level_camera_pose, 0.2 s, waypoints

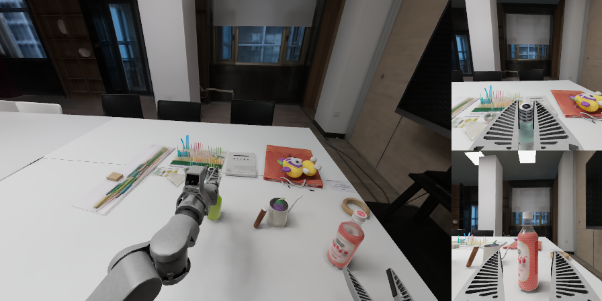R 365 498 244, 5 -9 100, 100 0 -5, 99. L -49 384 530, 16 13 98, 99 0 -16, 28. Base. Camera 618, 0 50 87, 100 -1 0
R591624311505491600600500495099 L488596382516513598599500484028 B500500500

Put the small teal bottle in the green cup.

R591624311504491600600500496100 L488598382516513598599500484022
